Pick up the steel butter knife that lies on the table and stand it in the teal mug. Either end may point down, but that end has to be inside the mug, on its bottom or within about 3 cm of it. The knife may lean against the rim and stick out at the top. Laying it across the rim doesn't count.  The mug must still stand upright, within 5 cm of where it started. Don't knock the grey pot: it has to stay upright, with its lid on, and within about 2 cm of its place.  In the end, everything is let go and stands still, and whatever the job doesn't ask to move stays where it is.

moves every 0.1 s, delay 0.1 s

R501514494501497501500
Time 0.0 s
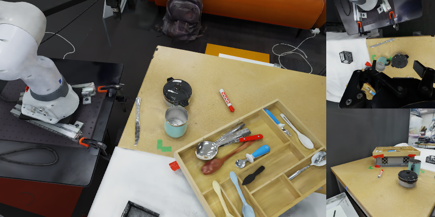C559 R470617400499596473535526590089e356544384

R501527487502493501500
R501527487502493501500
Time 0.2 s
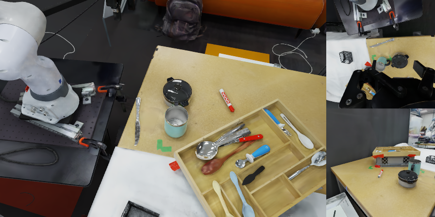C559 R470618399499596473534526591089e356544384

R501533485503487503500
R501536484504481504500
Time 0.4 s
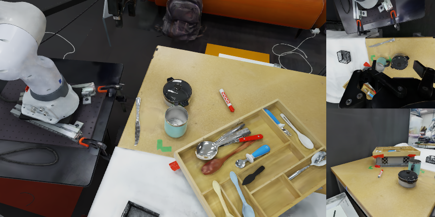C559 R470623397499597474530525592089e356544383

R501538484505475505495
R501538483505473506495
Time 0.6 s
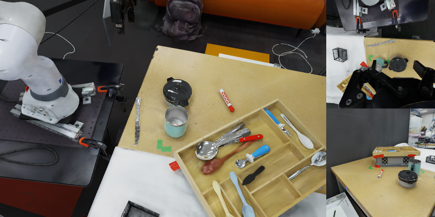C559 R471628395499597476521523595088e356543382

R501538484505472506492
R502537484504471507500
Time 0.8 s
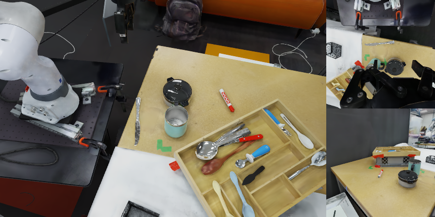C559 R471635392499598480504520598083e357543379

R502537485503471507492
R502538485503471507500
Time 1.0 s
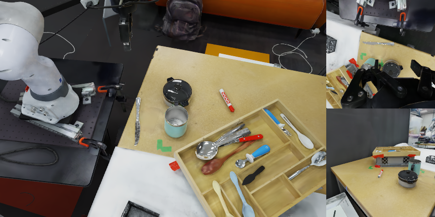C559 R471639391498598481493519598079e359542378

R503539486502471508492
R503539486502471508500
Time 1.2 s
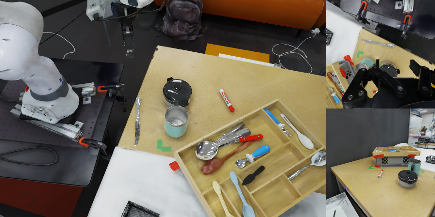C559 R471644389497598482479517596075e361540376

R503540487501471508492
R503540487501471508500
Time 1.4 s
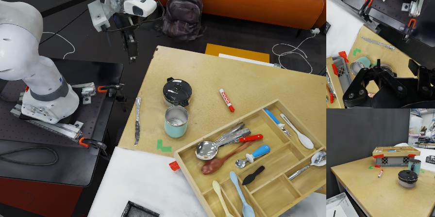C559 R471650387495598483465515592070e365538375

R503540487500471509492
R503540487500471509500
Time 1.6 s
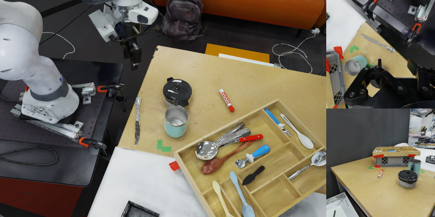C559 R471656385494598482451513587066e370537374

R503540488499471509492
R504540488499471508500
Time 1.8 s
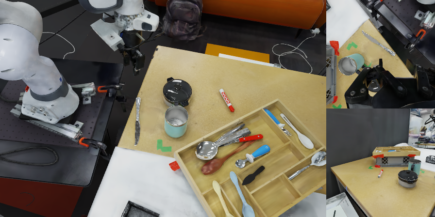C559 R471661383492598481439510579061e376535374

R504540488498471508493
R503540488498471508500
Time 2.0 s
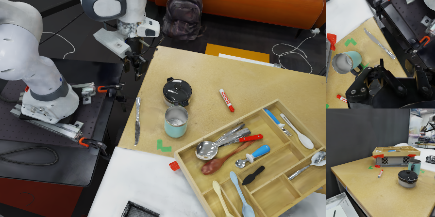C559 R471667381491597479428508569057e382534375

R503540488497472508492
R504539488497472508500
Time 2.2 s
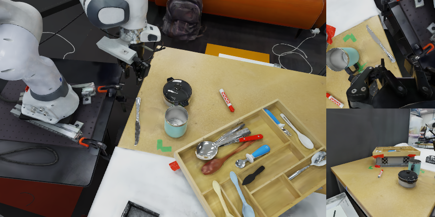C559 R471673380490597476419506558053e389533375

R504538487496472508494
R504538487496472508500
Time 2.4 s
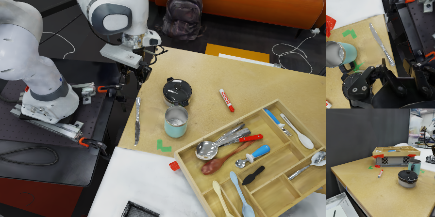C559 R471678378490596472411504545049e395532375

R505537488496472507500
R506537489496472507500
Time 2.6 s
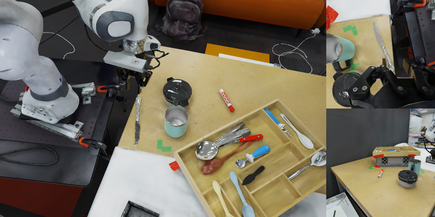C559 R471684376491594468405502532047e402533376

R506537490496474506500
R507536492496478505500
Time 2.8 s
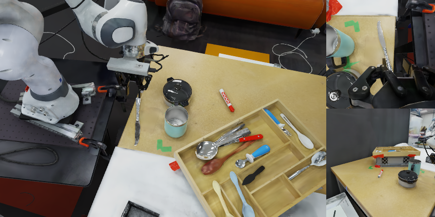C559 R471689374493593464402499518047e409533376

R508533494497483504500
R508526497498488503500
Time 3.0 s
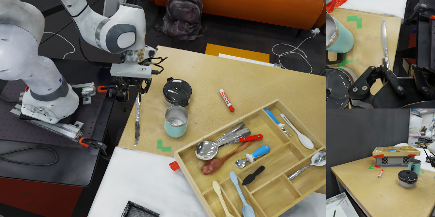C559 R471694372495592461400497506047e416535376

R508522497499493501500
R508518497500497500500
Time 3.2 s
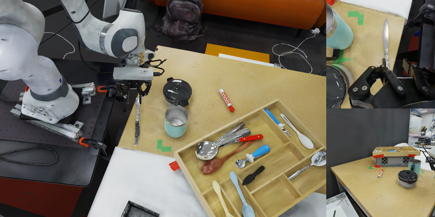C559 R471697372495591460400495499047e421536375

R508516496
R507514496501499499500
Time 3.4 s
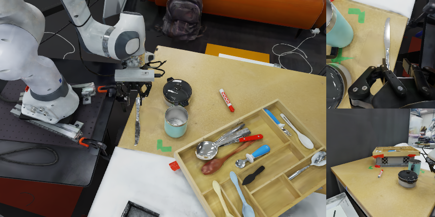C559 R471700372496591459400494497047e425538375

R507513496
R506512496
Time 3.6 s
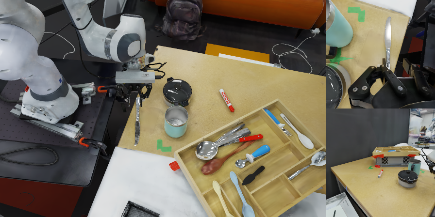C559 R471702371496591459400494496047e428539375

R506511496
R506510497500500499500
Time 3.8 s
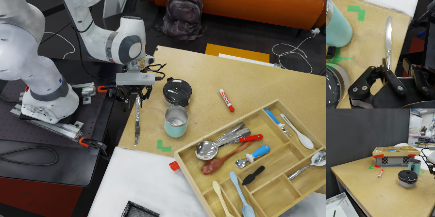C559 R471703371496591459400494496047e430539374

R506507498
R506505498
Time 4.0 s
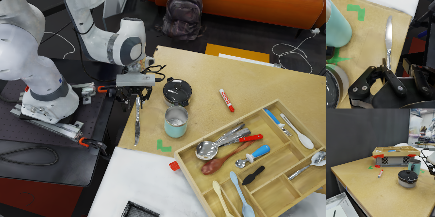C559 R471705371496591459400494495047e431540374

R506503498
R506501498
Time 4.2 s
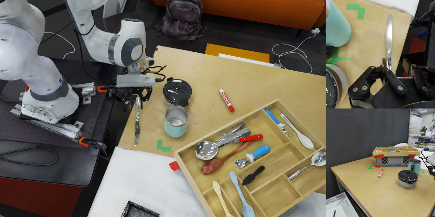C559 R471705371496591459400493495047e432541374

R506501498
R505501498
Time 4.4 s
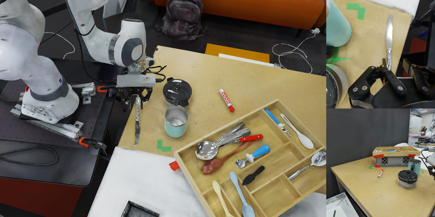C559 R471705371496591459400494495047e432541374

R504501498
R502501499
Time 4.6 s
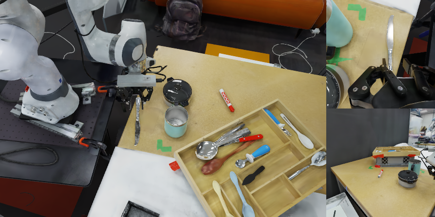C559 R472705370497591458400494495047e433541374

hold
hold
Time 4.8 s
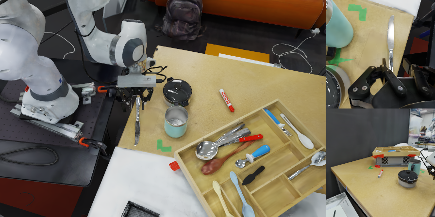C559 R473705370497591459400495496047e433541374

hold
hold
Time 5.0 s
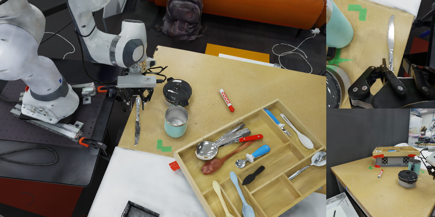C559 R473706370497591459400495496047e433541374

hold
R500506499
R500511498
R500515497
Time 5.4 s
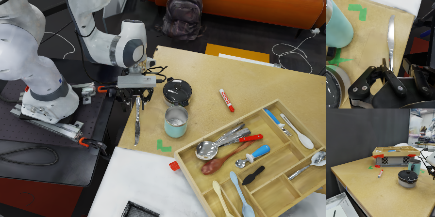C559 R473706370497591459400495496047e434541374

R500515497500499501500
R500514498
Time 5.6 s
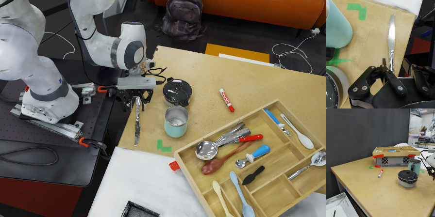C559 R473708369498591459400495495047e436542374

R500513499
R501512499
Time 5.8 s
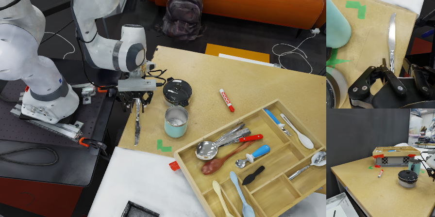C559 R472710369497591459400495495047e438544373

R501508499
R501507499
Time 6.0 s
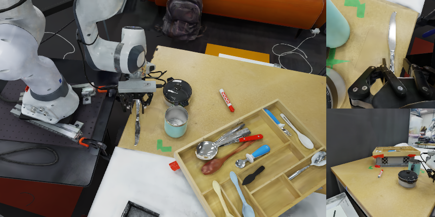C559 R472711369497591459400495495047e440545373

R501507500
R501505500
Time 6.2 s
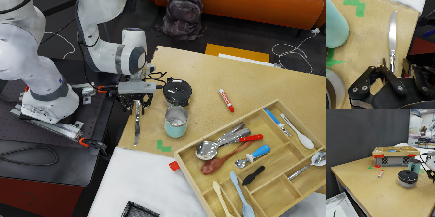C559 R472712369497591459400494495047e441546373

R501503500
hold
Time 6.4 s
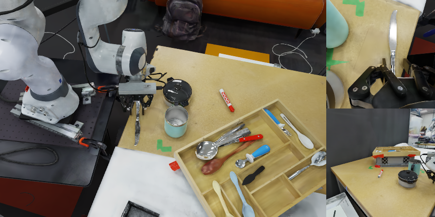C559 R472713368497591459400494495047e442546373

hold
hold
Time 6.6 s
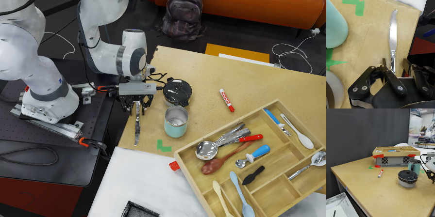C559 R472714368497591459400494495047e442546373

hold
R500500501500500500460
R500501501500500500460
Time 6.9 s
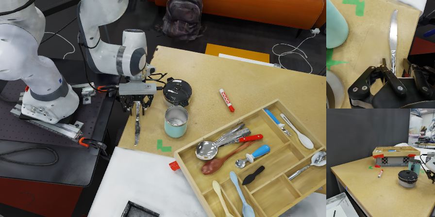C559 R473714368497591459400494495044e442546373

R500501501500500500460
R497502500500500500466
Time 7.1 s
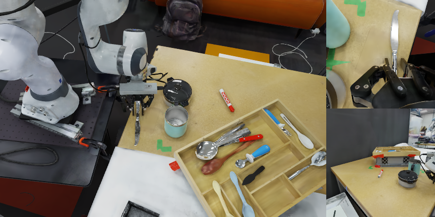C559 R474713368498591459400495495026e442546373

R495502500500500501475
R495502500500500501484
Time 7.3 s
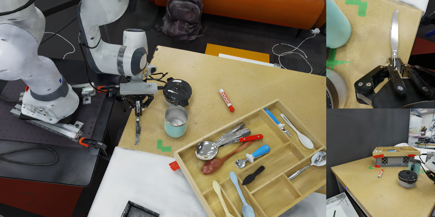C559 R474713368498591459400495495014e442546373

R495502500500500501489
R495503500500500501489
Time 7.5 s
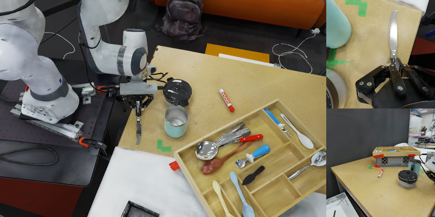C559 R474713368498591459400496495011e442546373

R496491500500500501489
R497479500
R502457501503501501490
R508435501505501501490
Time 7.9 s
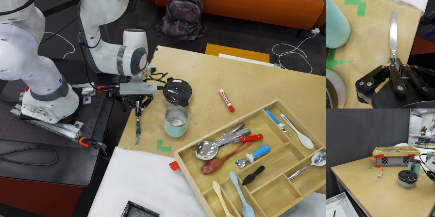C559 R473713369496591460400494495011e441546373

R517418499512502499490
R512430495509500497490
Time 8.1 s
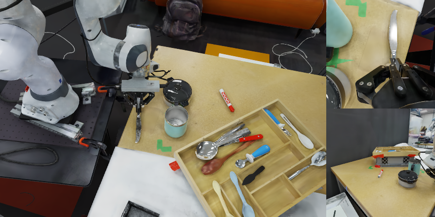C559 R475707371493593464400492498011e435542373

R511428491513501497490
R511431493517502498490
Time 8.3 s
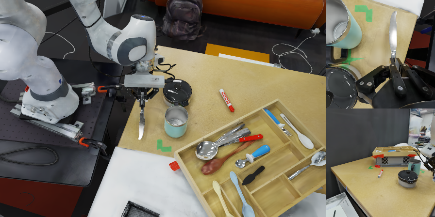C559 R479697370494595469400493499006e424537373

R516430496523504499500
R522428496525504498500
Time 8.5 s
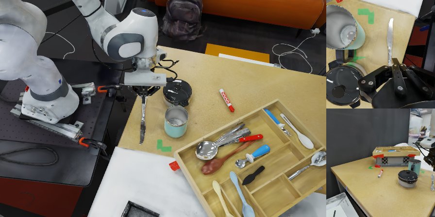C559 R482689370494597478400494501001e414534373

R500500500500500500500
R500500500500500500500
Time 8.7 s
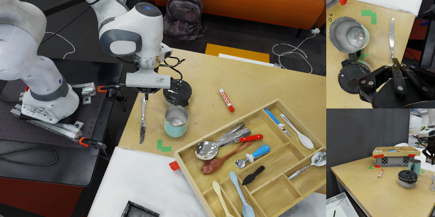C559 R485681368494599489400495504001e407533373

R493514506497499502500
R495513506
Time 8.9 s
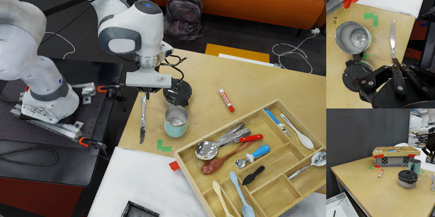C559 R485680367494599488400495504001e405533373

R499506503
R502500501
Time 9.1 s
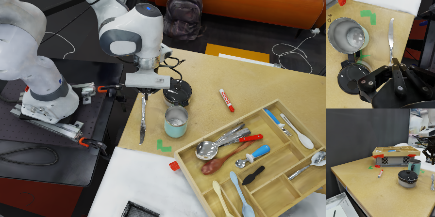C559 R484683368493599488400493504001e408533373

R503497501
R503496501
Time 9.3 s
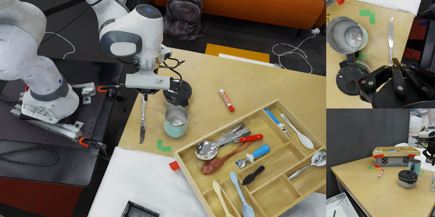C559 R484683368492599488400493504001e408533373

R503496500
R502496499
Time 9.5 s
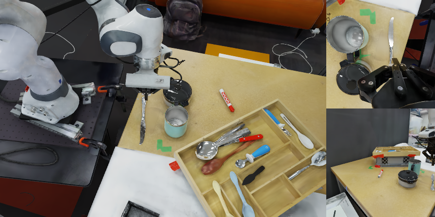C559 R484683369493599488400493504001e409533373

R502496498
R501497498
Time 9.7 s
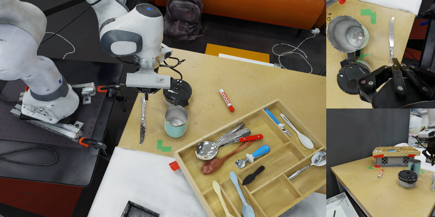C559 R484683369493599487400494504001e408533373

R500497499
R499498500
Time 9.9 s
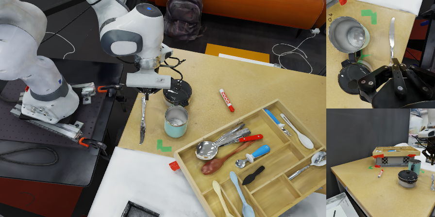C559 R485683369493599487400494504001e408533373

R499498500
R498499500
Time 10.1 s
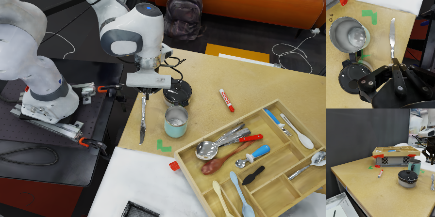C559 R485683369494599487400494504001e408533373

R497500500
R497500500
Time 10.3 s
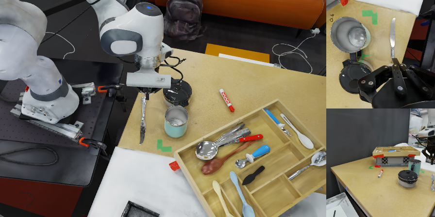C559 R485682369494599487400495504001e408533373

R497500500
R492508506500499500514
R488516512499498499507
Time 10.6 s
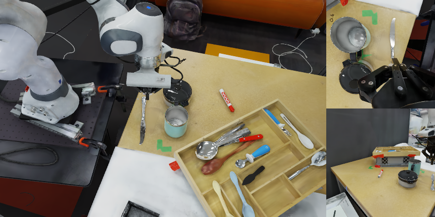C559 R485682369494599487400494504002e408533373

R485527519498497498536
R484536524498497496528
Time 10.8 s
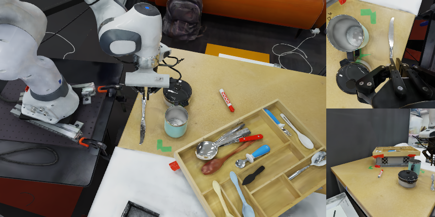C559 R483684370494599486400494503011e408533373

R486537523499497496528
R490539518501498498526
